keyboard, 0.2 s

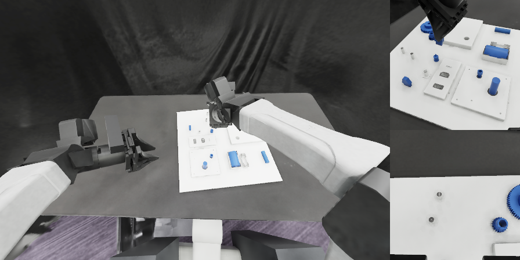R 70 467 326, -4 78 62, 100 1 5, 10. L -153 417 180, 81 43 41, 45 0 -89, 35. Camera 547, -3 84 54, 100 4 0

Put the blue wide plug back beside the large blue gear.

R> d23 w13 q1 x10
